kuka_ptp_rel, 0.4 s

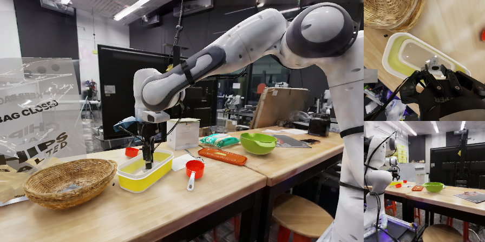R joints 18 18 15 -104 -7 121 158, 535 322 46, -1 -3 -100, 84 -53 1, 48. Camera -25 579 323, 80 -58 -18, -58 -81 3

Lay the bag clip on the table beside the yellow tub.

PTP_REL {A1 0.04, A2 0.26, A3 -0.17, A4 -0.18, A5 0.22, A6 0.48, A7 -0.03}
GRIP(43.7)
